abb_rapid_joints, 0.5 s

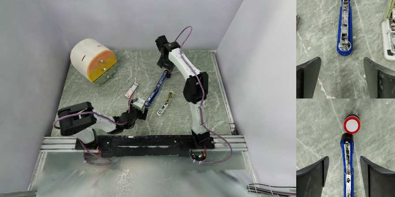R joints 24 127 123 -66 21 53, 458 -136 133, 43 -20 -88, -52 -85 -6, 54. L joints -69 90 19 52 -36 -10, 215 16 62, 83 -49 -27, -52 -86 -2, 70. Camera -185 -7 936, 46 -1 -89, -1 -100 1
T_ROB_R: MoveAbsJ [24.1,127.4,122.8,-66.4,20.8,52.5], vmax, fine, tool0;
T_ROB_R: g_MoveTo 53.9;
T_ROB_L: MoveAbsJ [-69.0,90.4,18.6,52.4,-36.1,-10.0], vmax, fine, tool0;
T_ROB_L: g_MoveTo 69.8;

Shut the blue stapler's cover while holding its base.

T_ROB_R: MoveAbsJ [23.8,127.4,120.7,-63.5,20.0,52.0], vmax, fine, tool0;
T_ROB_R: g_MoveTo 54.7;
T_ROB_L: g_MoveTo 69.7;
